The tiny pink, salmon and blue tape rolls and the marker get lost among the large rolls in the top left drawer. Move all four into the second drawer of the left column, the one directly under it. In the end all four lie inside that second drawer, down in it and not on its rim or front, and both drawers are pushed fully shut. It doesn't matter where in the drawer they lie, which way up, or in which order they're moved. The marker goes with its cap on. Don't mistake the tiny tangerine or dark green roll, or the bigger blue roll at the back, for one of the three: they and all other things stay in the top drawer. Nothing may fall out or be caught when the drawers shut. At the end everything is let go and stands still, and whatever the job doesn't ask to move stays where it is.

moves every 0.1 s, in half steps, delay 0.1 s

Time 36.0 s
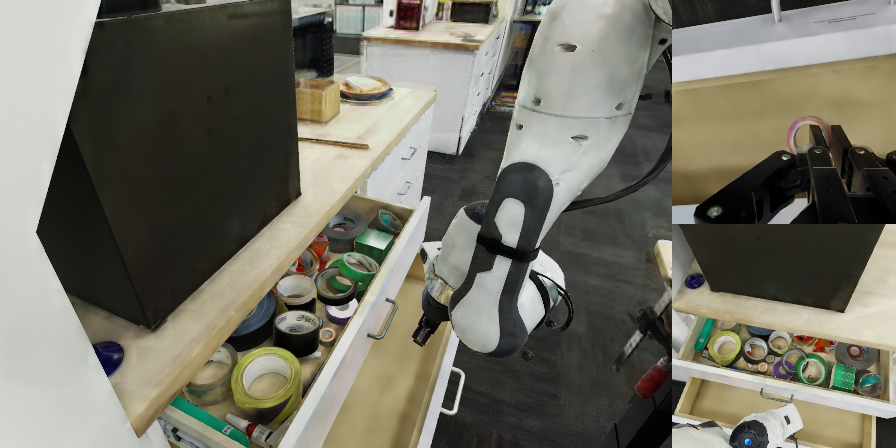C534 R542662378487598516442505418011e580500345

R482548504
R478548502
R476566505
R482558504
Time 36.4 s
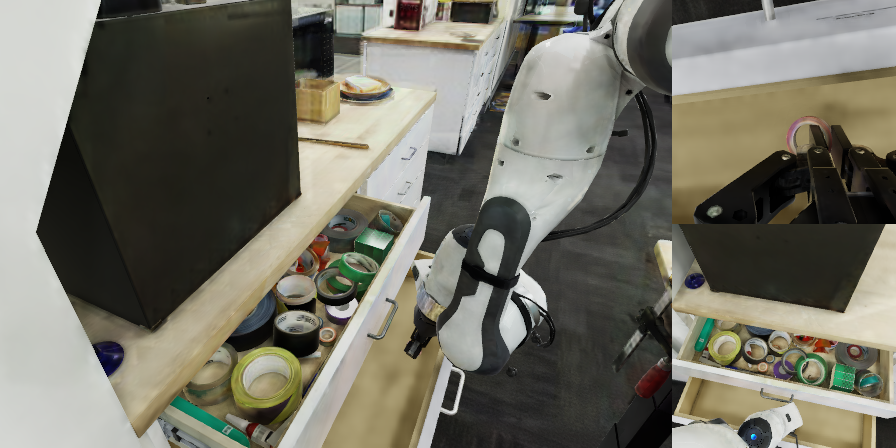C534 R540673379486598516442505419011e578511346

R486538503
R488528503
R492528505
R494528503
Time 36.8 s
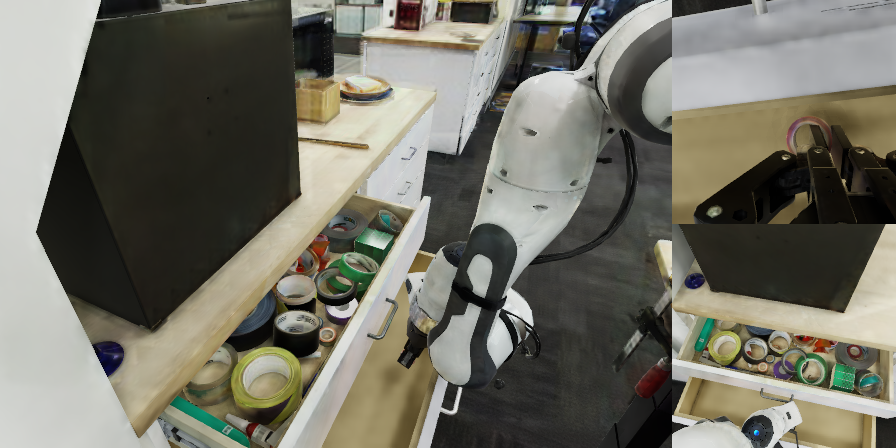C534 R538681380486598516442505418011e578520346

R494518501
R494514501
R494514501
R496518500
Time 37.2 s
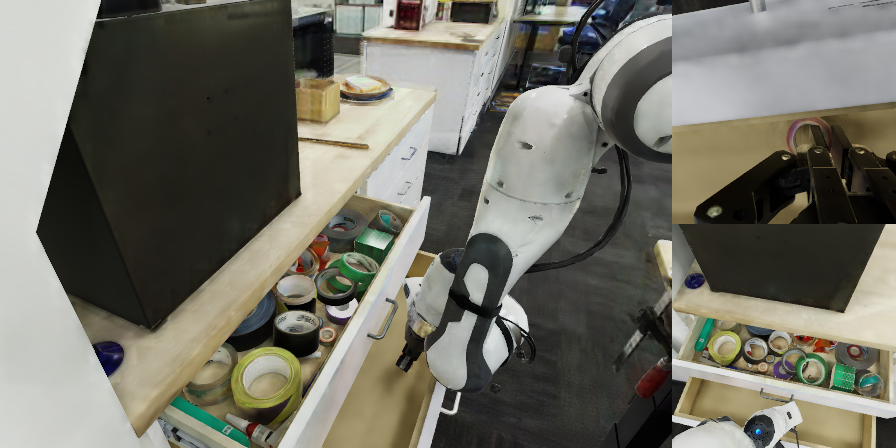C534 R537684380486598516442505419011e578524346

R496516500
R496510500
R494506501
R496504498500502500519
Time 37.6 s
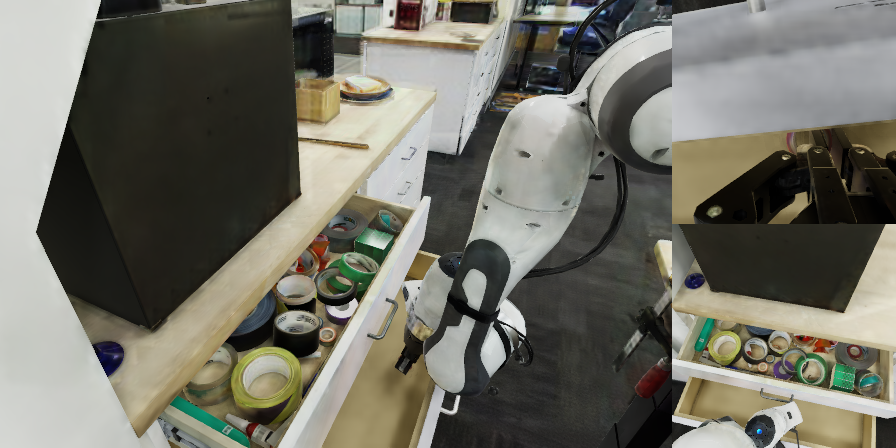C534 R537686381486598516442505419011e578526346

R498504498500502500519
R498502498500500500519
R498500498500500500510
hold
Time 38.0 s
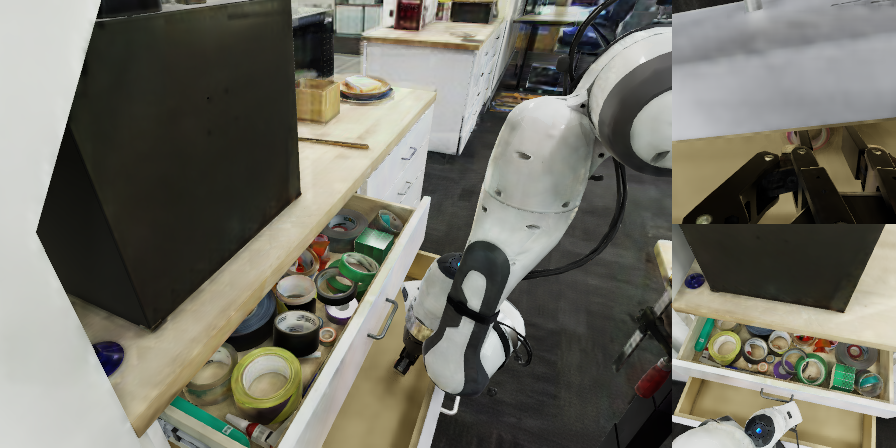C534 R537686381486598516442505419030e578526345

hold
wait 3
R504480496
R507458493
R512416485
